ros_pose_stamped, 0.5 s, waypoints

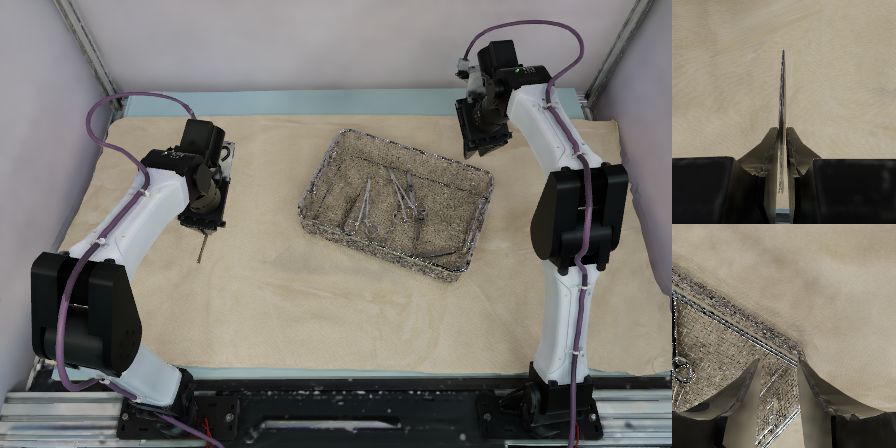R 492 -238 113, 40 8 -91, 22 -97 1, 26. L 316 273 111, 37 9 -93, -11 -98 -14, 4. Camera -174 27 934, 52 1 -86, 0 -100 -1
right_pose: {position: {x: 0.4923, y: -0.2384, z: 0.1128}, orientation: {x: -0.971, y: -0.110, z: -0.210, w: 0.020}}
right_gripper: {position: 0.0260}
left_pose: {position: {x: 0.3162, y: 0.2734, z: 0.1113}, orientation: {x: -0.979, y: 0.067, z: -0.182, w: 0.060}}
left_gripper: {position: 0.0040}

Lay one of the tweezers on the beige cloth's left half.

right_pose: {position: {x: 0.4856, y: -0.1629, z: 0.1078}, orientation: {x: -0.973, y: -0.120, z: -0.193, w: 0.022}}
right_gripper: {position: 0.0265}
left_pose: {position: {x: 0.2814, y: 0.3488, z: 0.0734}, orientation: {x: -0.984, y: 0.023, z: -0.171, w: 0.044}}
left_gripper: {position: 0.0000}
